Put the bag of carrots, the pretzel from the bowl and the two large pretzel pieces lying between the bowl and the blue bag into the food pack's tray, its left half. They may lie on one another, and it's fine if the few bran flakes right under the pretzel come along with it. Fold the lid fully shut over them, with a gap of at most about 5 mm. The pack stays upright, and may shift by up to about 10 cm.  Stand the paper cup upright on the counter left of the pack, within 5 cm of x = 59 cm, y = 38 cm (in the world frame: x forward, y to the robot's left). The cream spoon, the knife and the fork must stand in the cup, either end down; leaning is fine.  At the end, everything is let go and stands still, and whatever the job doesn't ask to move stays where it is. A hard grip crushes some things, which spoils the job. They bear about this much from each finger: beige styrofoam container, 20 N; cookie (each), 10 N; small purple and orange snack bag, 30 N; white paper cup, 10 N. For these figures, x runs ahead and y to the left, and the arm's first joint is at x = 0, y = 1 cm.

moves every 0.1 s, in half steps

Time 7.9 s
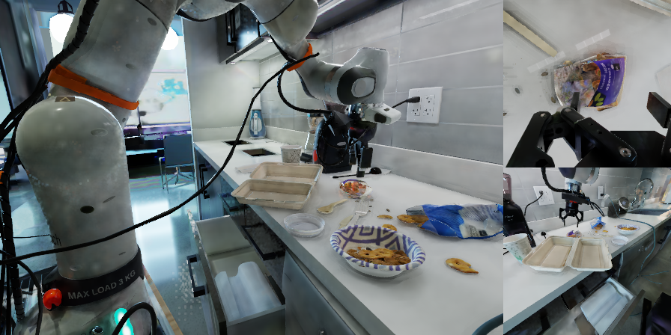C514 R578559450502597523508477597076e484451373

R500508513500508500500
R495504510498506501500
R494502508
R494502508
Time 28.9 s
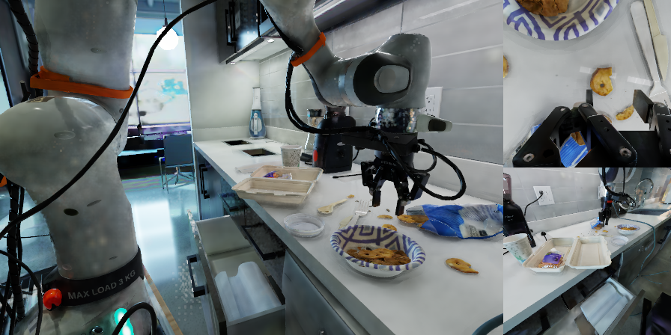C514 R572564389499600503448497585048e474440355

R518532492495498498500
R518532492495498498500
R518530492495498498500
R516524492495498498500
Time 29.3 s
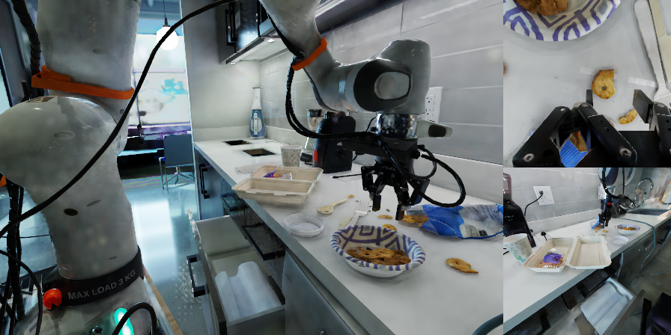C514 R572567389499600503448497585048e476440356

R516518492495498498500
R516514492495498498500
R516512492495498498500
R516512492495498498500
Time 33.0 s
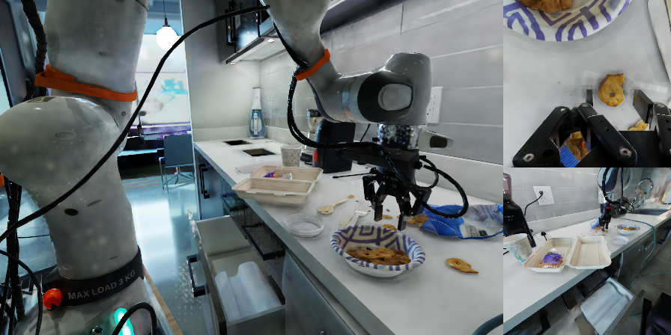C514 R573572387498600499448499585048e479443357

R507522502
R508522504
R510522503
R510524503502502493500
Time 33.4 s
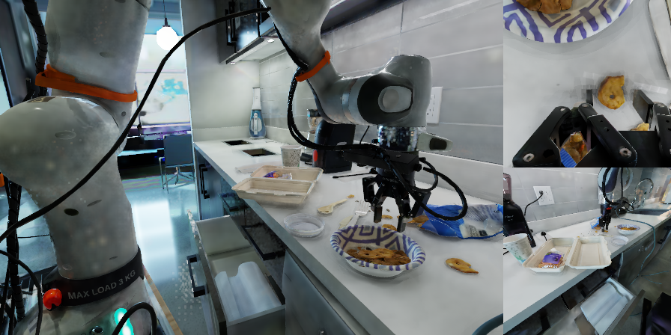C514 R573573387498600499448499585048e480443357

R510524503502502493500
R510524503502502493500
R507524502
R507524502
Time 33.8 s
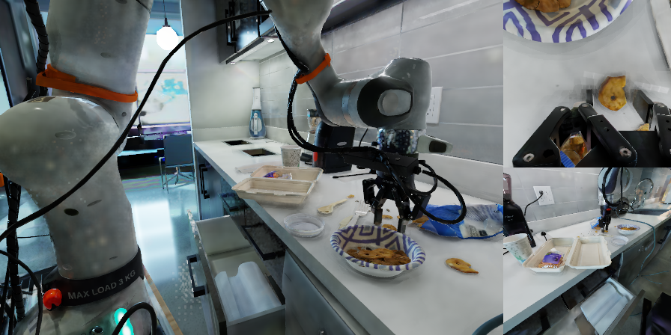C514 R573575387498600499448499586048e480443357

R507524502
R508524504
R508522504
R507522502
R507522502
R507522502
R507522502
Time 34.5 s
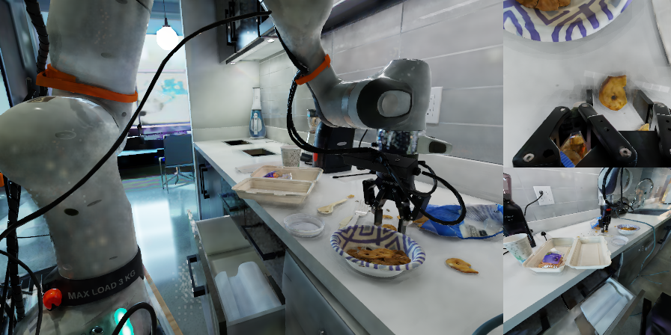C514 R573575387499600500449500586048e480444357

R500500500500500500500
hold
hold
hold
R500496500500500500490
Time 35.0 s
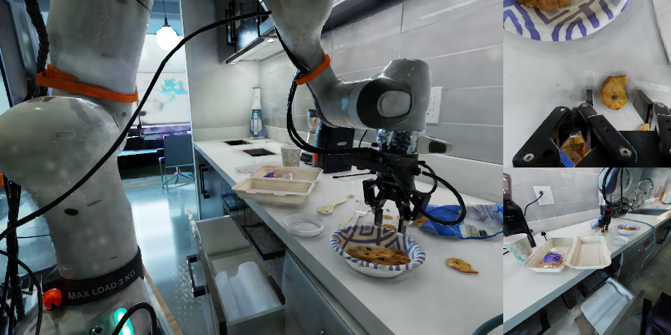C514 R573575387499600500449500586047e480443357

R503492501500500500490
R503494501500500500492
R501496497
R501496497500500500495
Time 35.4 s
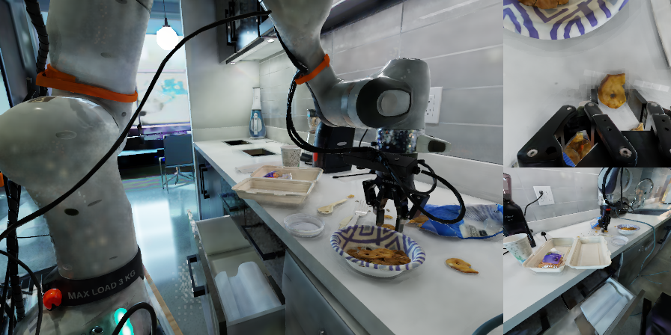C514 R573575388499600500448500586037e480443357

R501496497500500500495
R501496497
R501498496
R501498496
R501498496
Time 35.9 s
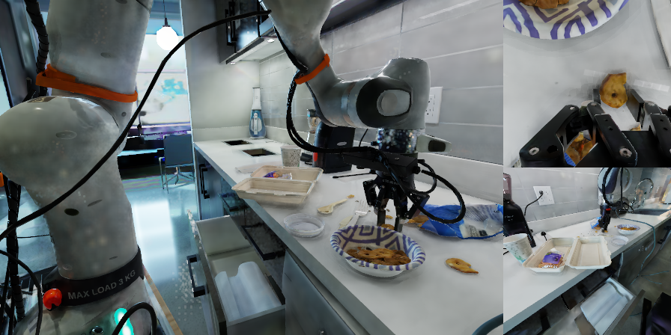C514 R574574388499600500448500586033e480443357

hold
hold
hold
hold
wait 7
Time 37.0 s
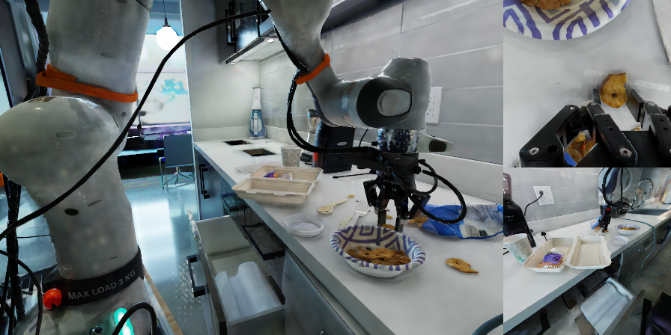C514 R574574388499600500449500586033e480443357

hold
hold
hold
R501498497501500502505
R501498497501500502505
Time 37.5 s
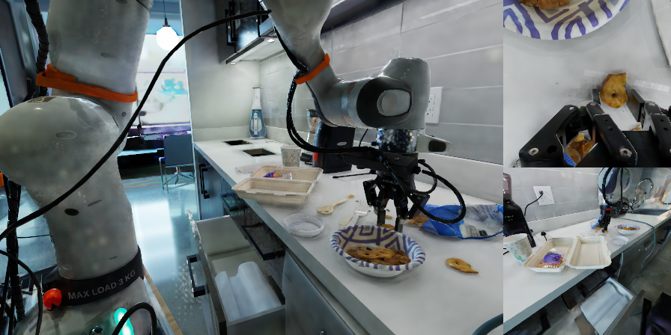C514 R573574388499600500448500586036e480443357

hold
hold
R503498503
R503498503
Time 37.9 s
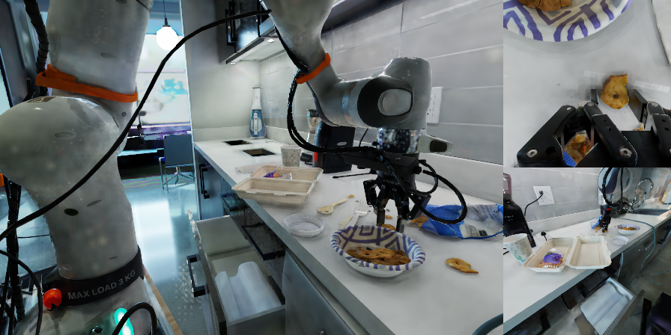C514 R573574387499600499449500586038e480443357

R501498504
hold
hold
hold
R500502500500500500494
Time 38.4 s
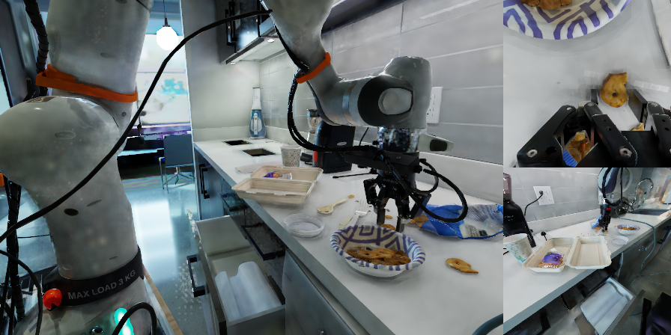C514 R574574387499600500448500586037e480443357

R500502500500502500494
hold
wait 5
R500484500
R500464500
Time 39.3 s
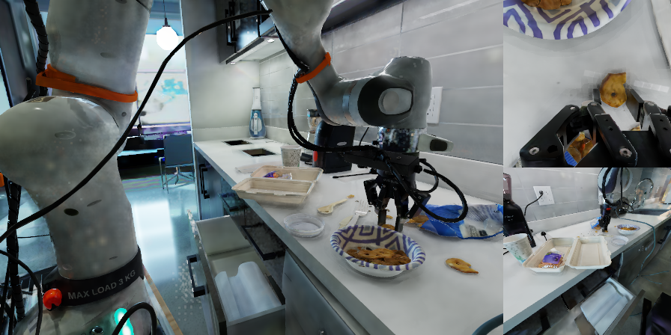C514 R574574387498600499448500586032e480443357

R500434500
R498408501
R496420499
R494444500
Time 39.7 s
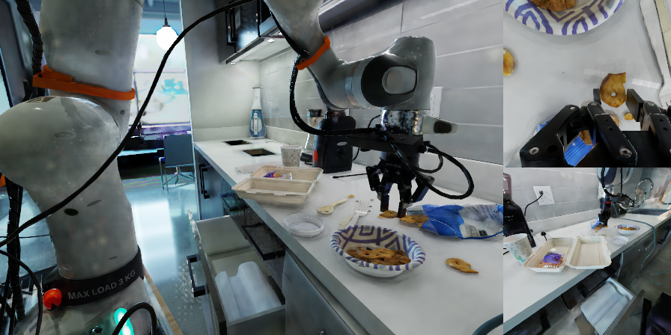C514 R575564388499600499448500586032e477441356

R492472501
R494492500
R494498500
R494500500
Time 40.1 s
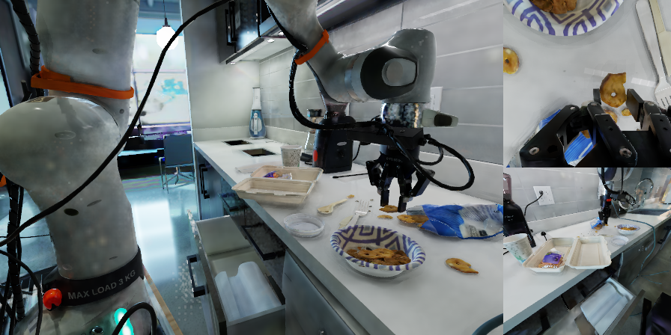C514 R574562387499600499448500586032e475440356

R494498500
R496498499
R496498499
R496498499
R498498501
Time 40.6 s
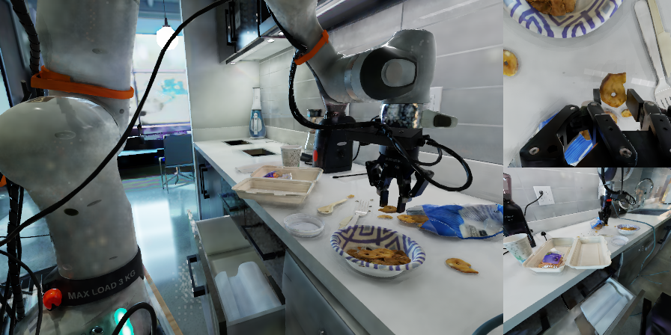C514 R574562387498600499449500586032e475440356

R498496501
hold
hold
hold
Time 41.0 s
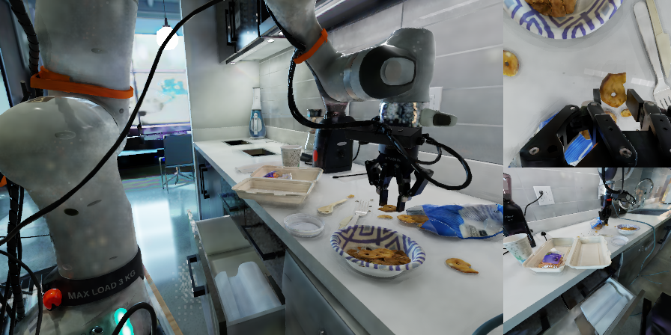C514 R573562387498600500449500586032e474440356

hold
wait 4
R494482519500492500500
R487462536500484500500
R478458560500478500500
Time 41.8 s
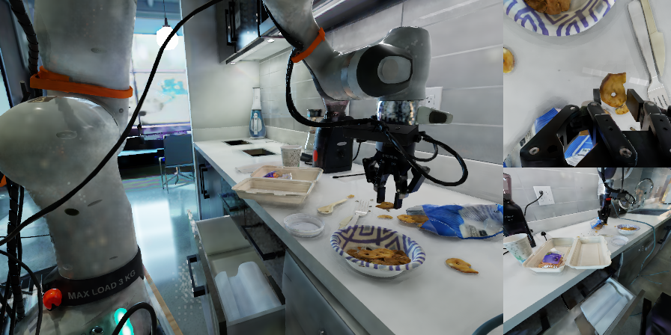C514 R572560391499600500447500585032e473439356

R469458576500472500500
R472468567498474501500
R472480567498474501500
R472492567496474501500
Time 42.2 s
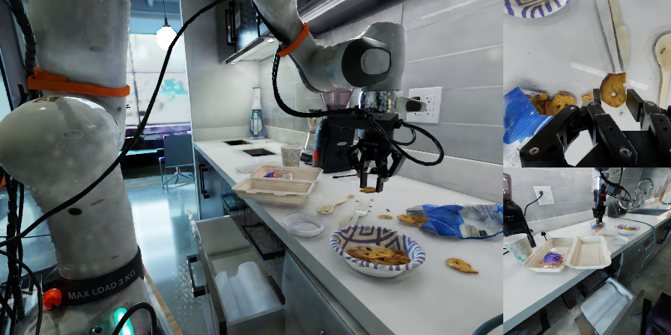C514 R568555403500600501439499579032e470438358

R476496555496476501500
R476498561496474501500
R478498565496472501500
R483500556496474501500
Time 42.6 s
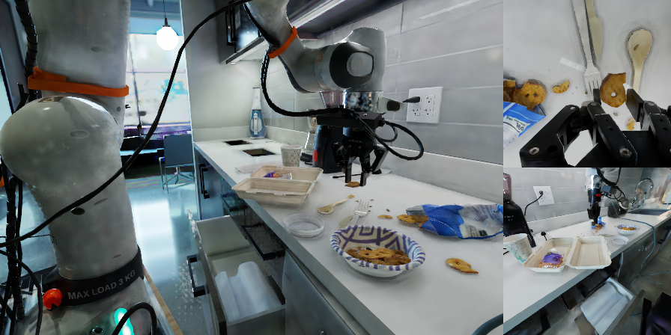C514 R562555414499600502431498573032e469438360

R483500563494474500500
R483500569494472500500
R489500561494474500500
R490502569494474500500
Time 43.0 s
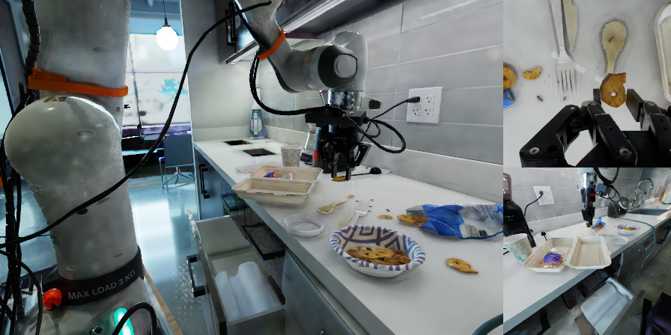C514 R556554425499600501424499565032e468438362

R491506573494474500500
R497508565496476501500
R495510572496474501500
R494510576496472501500
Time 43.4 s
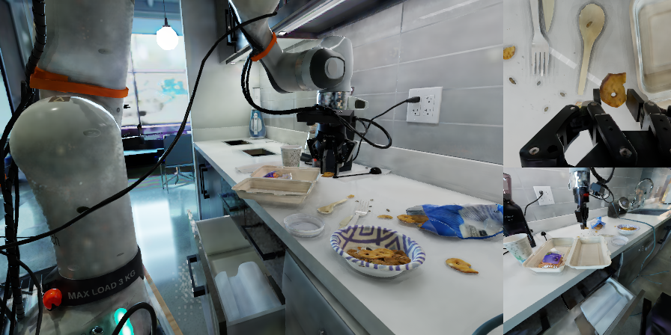C514 R552554435499600502419499558032e468439365

R497508566494474500500
R495508573494474500500
R493508578494474500500
R499508570496476499500
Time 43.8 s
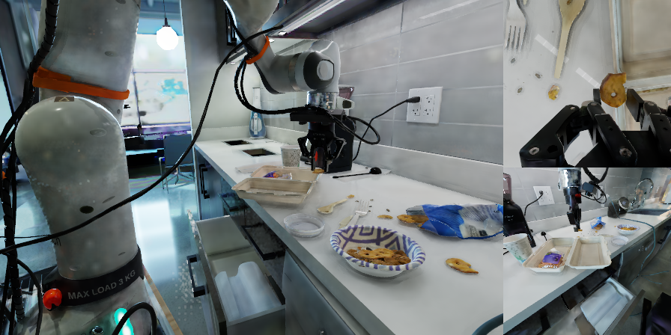C514 R547554446499600501413499549032e470440368

R496508575496474499500
R495508580496474499500
R499508570494476502500
R497510577494474502500
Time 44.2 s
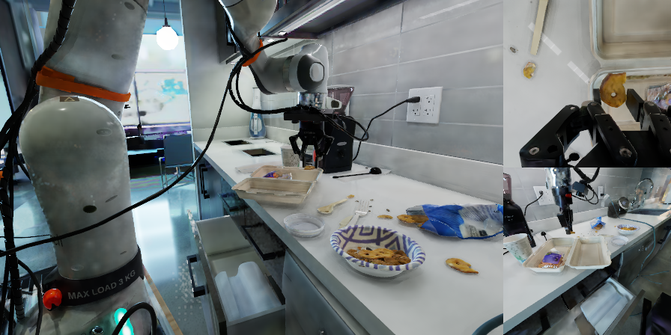C514 R543554457499600501409499541032e471443372

R496514582496472499500
R500514574496474499500
R501532571496476499500
R504544562496478499500
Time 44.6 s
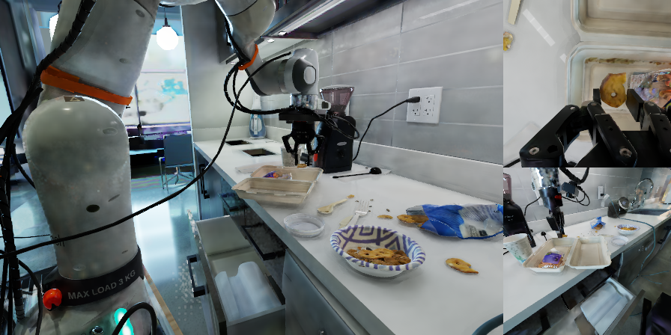C514 R538555467499600501405499532032e473446377

R508550554496480499500
R514556540496484499500
R520554529497488499500
R524550521497492499500
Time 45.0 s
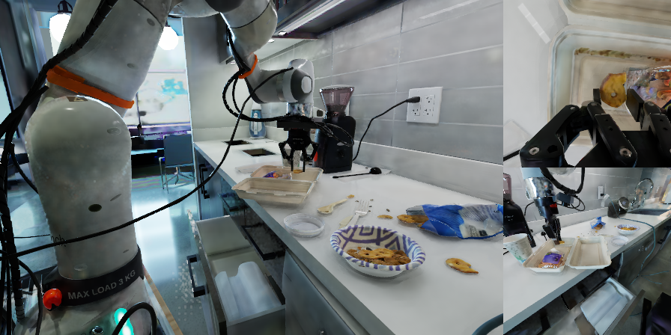C514 R536562472498600499404498527032e475449381

R527544518499492498500
R527536518501494496500
R527534518501494496500
R527532516501494496500
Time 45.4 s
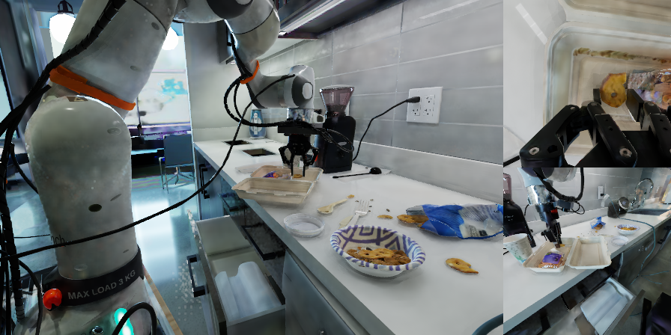C514 R536565472497600498404498527032e477451382

R527532516501494496500
R529532516502494495500
R528528514502494495500
R528522514502494495500
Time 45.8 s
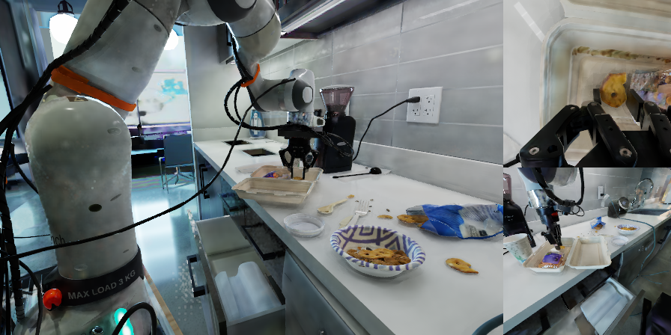C514 R536568473497600499404498527032e478452383

R527518512501494496500
R527514510500494494500
R527514510500494494500
R527514510501494496500
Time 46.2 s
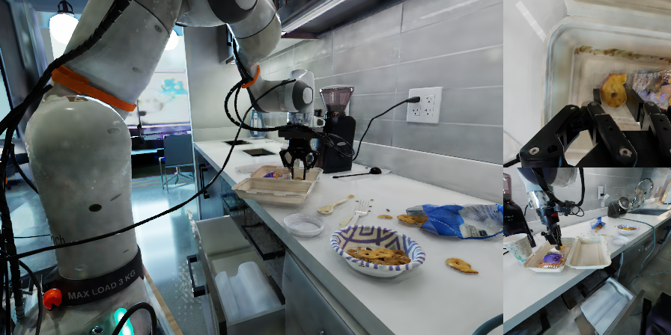C514 R537569473498600499403499526032e478453383

R522512509
R518510509
R512506504
R507502502
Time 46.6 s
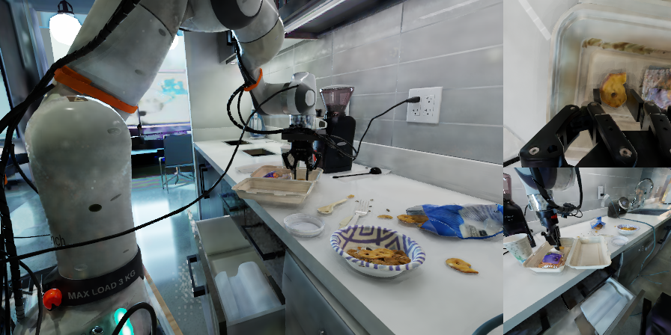C514 R539570474499600499403499524032e480455384

hold
R499496498
R497496497
R497498497
R497498497
R497498497
R497498497
R497498497
R497498497
R497498497
R497498497
R497498497
R497498497
R497498497
R497498497
R497498497
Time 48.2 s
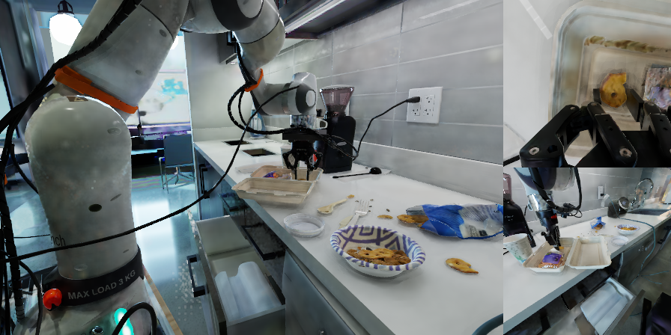C514 R540570475499600499403499524032e480455385

R497498497500502500508
R496498495500502500508
R496470495500502500506
R498442494
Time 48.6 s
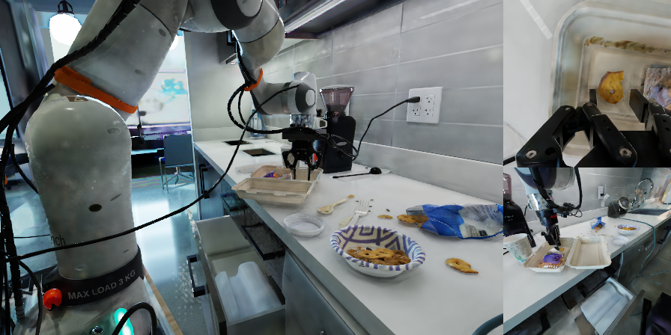C514 R540569474500600499403500524040e479454384

R501422489
R500412481499506503500
R509428457499510503519
R516448435499514504519
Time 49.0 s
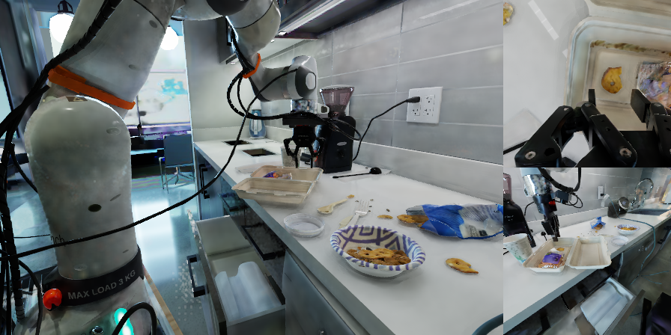C514 R542557472502600499403502526047e476450381

R512474443499512504516
R512492430500512506507
R514500423500512506500
R513502428502510506500
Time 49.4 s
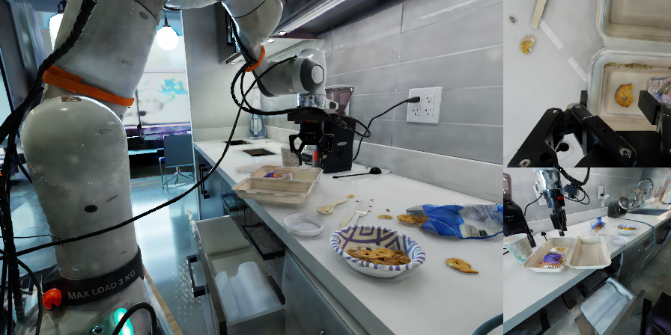C514 R546555461501600498405501532060e475446376

R520500421503510503500
R523498420505512502500
R521498432504510501500
R524498428506512500500
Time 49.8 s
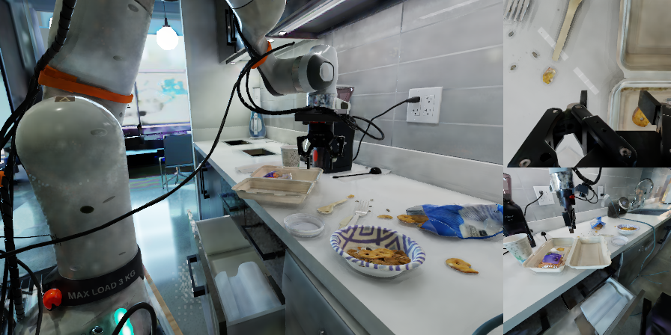C514 R550555449500600497407501537060e474443371

R526498428506512500500
R522498435506510500500
R525498430506510500500
R528498427506512500500
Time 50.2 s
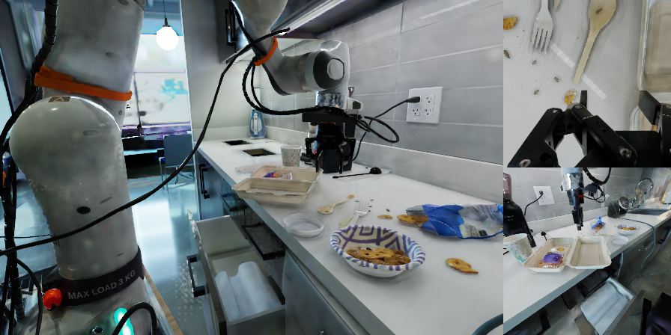C514 R554555437499600497410501543060e472441367

R525498437506510500500
R527498432506510498500
R529500429506510498500
R526500438506510498500
